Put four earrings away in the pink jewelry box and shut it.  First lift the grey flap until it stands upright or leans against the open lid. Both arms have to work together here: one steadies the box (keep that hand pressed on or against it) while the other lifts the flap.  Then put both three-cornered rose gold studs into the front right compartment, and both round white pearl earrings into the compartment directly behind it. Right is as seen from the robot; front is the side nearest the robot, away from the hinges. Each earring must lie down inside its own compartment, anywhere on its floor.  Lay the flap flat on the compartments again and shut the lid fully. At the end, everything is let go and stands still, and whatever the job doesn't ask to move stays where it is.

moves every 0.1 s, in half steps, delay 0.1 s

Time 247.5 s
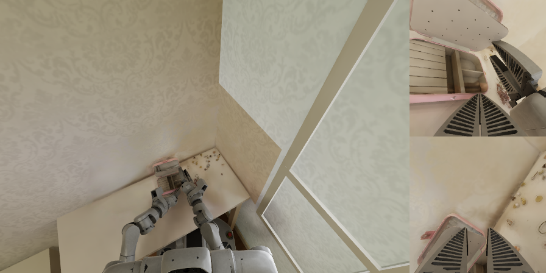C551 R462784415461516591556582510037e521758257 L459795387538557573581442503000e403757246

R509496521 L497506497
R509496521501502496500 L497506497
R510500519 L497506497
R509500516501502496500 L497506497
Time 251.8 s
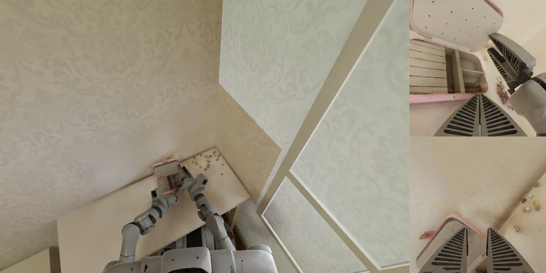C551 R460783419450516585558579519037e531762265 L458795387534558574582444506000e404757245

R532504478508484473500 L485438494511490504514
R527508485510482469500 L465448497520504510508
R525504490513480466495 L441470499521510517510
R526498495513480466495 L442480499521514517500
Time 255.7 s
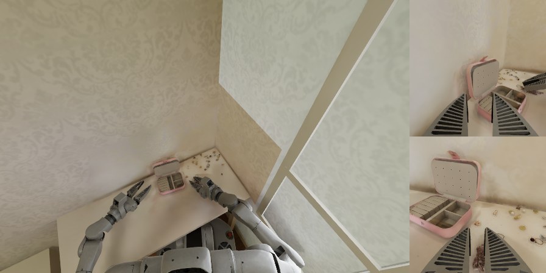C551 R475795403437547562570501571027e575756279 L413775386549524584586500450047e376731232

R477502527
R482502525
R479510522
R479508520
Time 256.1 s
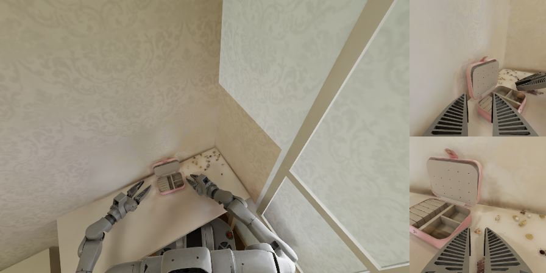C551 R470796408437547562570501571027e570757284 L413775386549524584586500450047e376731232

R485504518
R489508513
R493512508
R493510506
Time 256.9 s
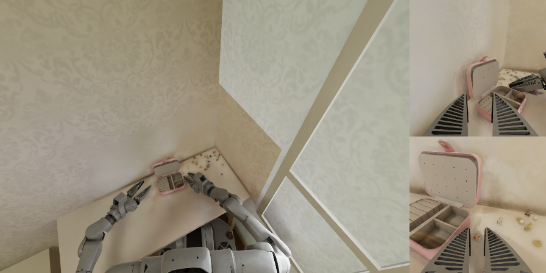C551 R467799412437547562571501571027e566758287 L413775386549524584586500450047e376731232

R498506499
R498504499
R498504499
R498504499
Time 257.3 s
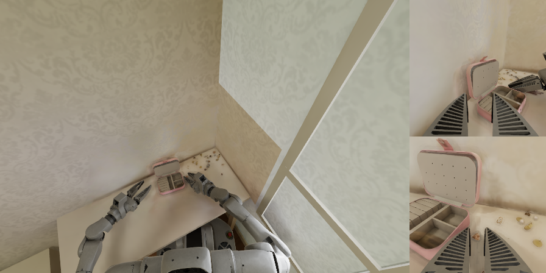C551 R467800412437547562571501571027e566758288 L413775386549524584586500450047e376731232

R499504497500500500495
R499504497498500499495
R499504497498500499495
R500504496498500499495
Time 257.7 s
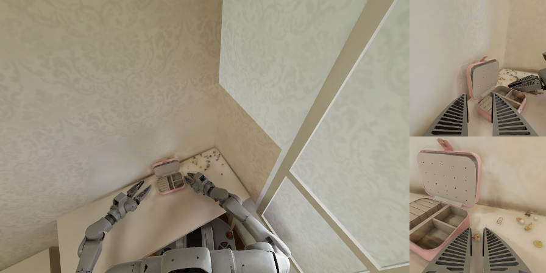C551 R467800412437547562571501571020e566758288 L413775386549524584586500450047e376731232

R500502496500500500495
R501502498500500500495
R501502498500500500495
R501502498500500500495
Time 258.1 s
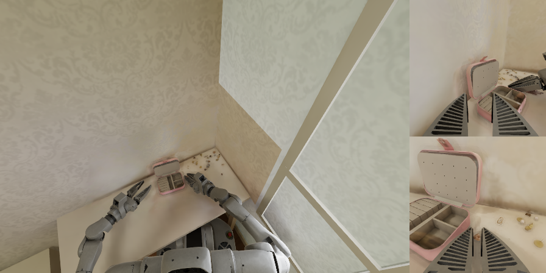C551 R467800412437547562571501571013e566758288 L413775386549524584586500450047e376731232

R501502498500500500495
R500502500500500500495
R500502500500500500495
R502502501500500500495
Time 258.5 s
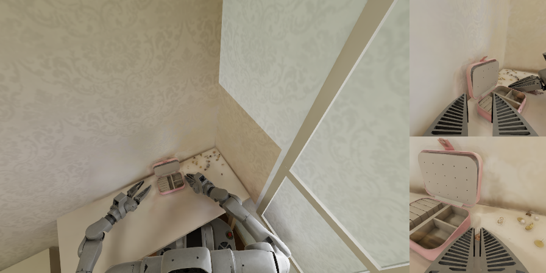C551 R467800412437547562571501571010e566758287 L413775386549524584586500450047e376731232

R502502501500500500495
R500502500498500499508
hold
hold
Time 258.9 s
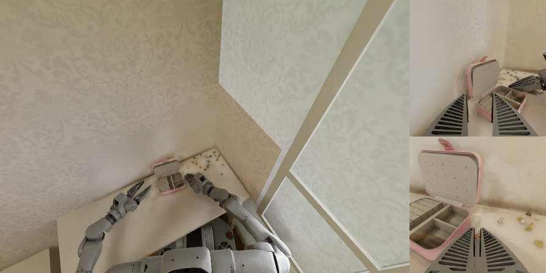C551 R467800412437547562570501571010e566758287 L413775386549524584586500450047e376731232

hold
hold
R505478493500502500500
R507456488498506499500
R496452481498518499500
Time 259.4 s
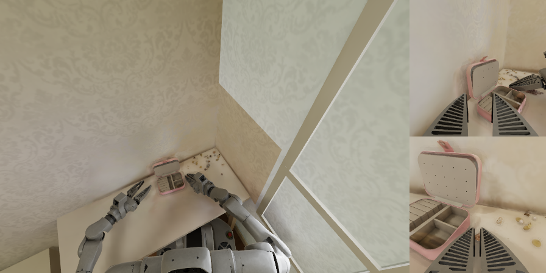C551 R468796411439548563572501569010e564759286 L413775386549524584586500450047e376731232

R485462477496528499500
R477472472496532500500
R472476472496532500500
R473476475496532500500
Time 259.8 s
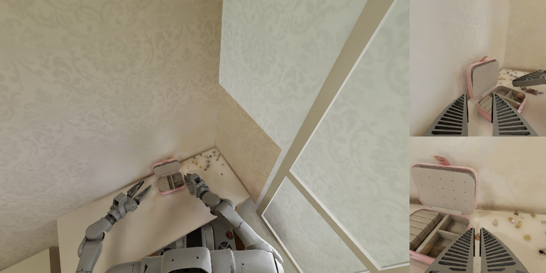C551 R467792407456551574586500551010e551762279 L413775386549524584586500450047e376731232

R473474477495532502500
R462478470495530502500
R455480468496526500500
R467488479496516500500
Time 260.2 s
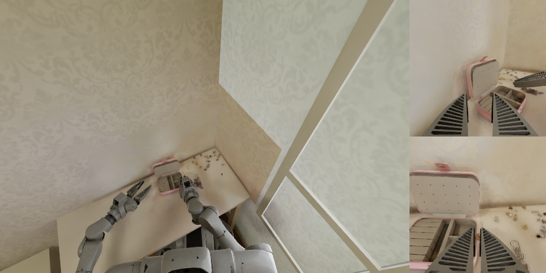C551 R461788401474553581595500531010e533763272 L413775386549524584586500450047e376731232

R474504490496504500500
R479516494496498500500
R482516497498496499500
R484510498
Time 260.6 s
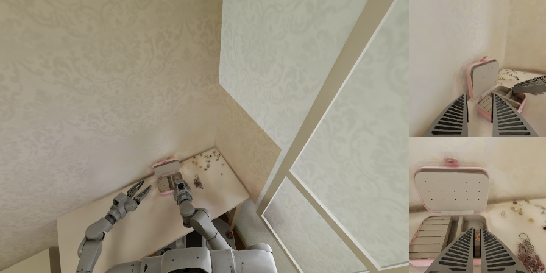C551 R457791399475556579595500530010e526762270 L413775386549524584586500450047e376731232

R490506505499498502500e489498496
R495504509e486496497
R499508504
R500508504498500499500
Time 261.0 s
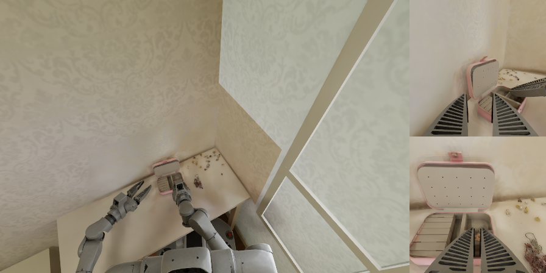C551 R455794399474557578595501532010e525761270 L413775386549524584586500450047e376731232

R502506507
R499504508
R499502508
R499496508502502501514
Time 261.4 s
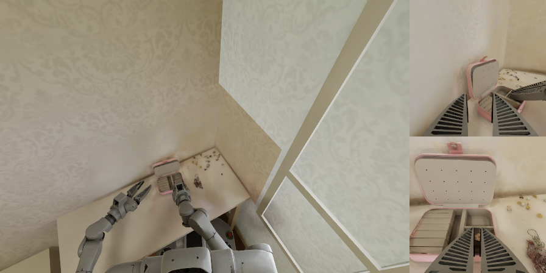C551 R455796399474558577595500532010e525761270 L413775386549524584586500450047e376731232

R499494508502502501507
R497490507
R500490506
R500490506
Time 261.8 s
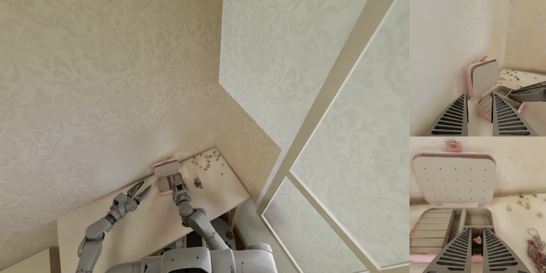C551 R455797399475558577595500531017e525761270 L413775386549524584586500450047e376731232

R500490506
R500492506
R499494504
hold
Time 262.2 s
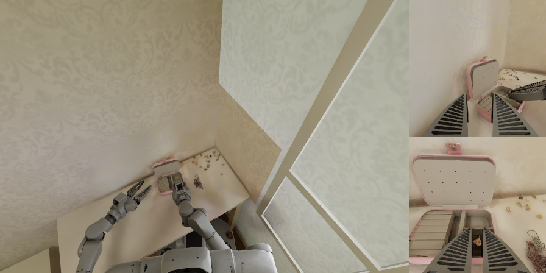C551 R455796400475557578595500531017e525761270 L413775386549524584586500450047e376731232

hold
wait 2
R508468495504500501500
R516438487509502504500
R541460494507498503500
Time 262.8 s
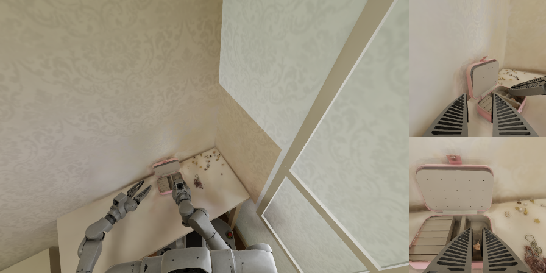C551 R456788400474553581595501530017e527762270 L413775386549524584586500450047e376731232

R560490506
R572500515501494498500
R539504504499494497500
R542508508499496497505
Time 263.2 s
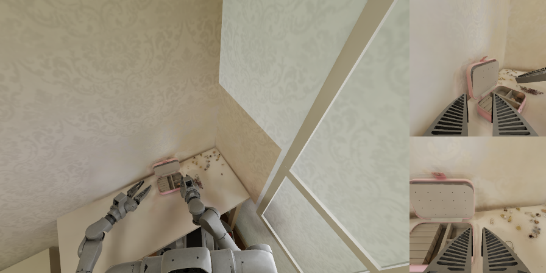C551 R468785403472551581595500532017e535763270 L413775386549524584586500450047e376731232

R554506516498496499505
R567506520
R542510508496496499500
R541512510496496499500
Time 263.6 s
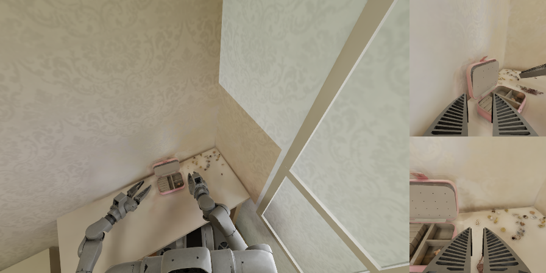C551 R479784407471552581594501534021e541763273 L413775386549524584586500450047e376731232

R555510519
R565508525496498499500
R542506514
R541506516
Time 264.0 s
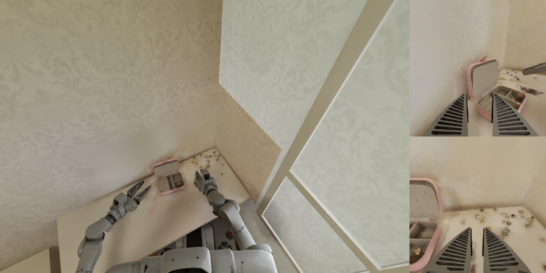C551 R490785412470553580594501535021e548763276 L413775386549524584586500450047e376731232

R554508521496498499500
R565508527494498498500e552492533
R541508516e541492527
R549510523
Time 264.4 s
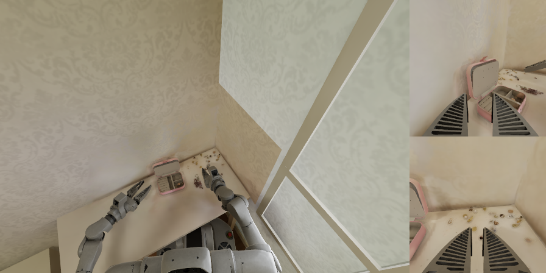C551 R501785417470554578593501536021e556762281 L413775386549524584586500450047e376731232

R554512527496498499500
R555510530
R539508521
R516518519498500499500
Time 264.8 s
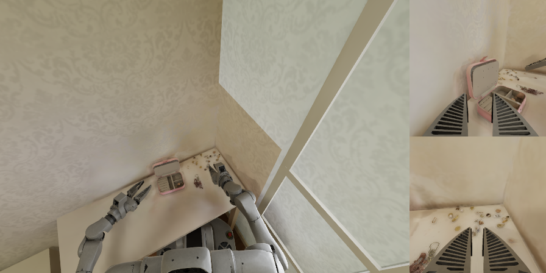C551 R510787423470556577593501536021e561760285 L413775386549524584586500450047e376731232

R499524519
R495524518e510494519
R498520516498500499500e512494518
R501516513
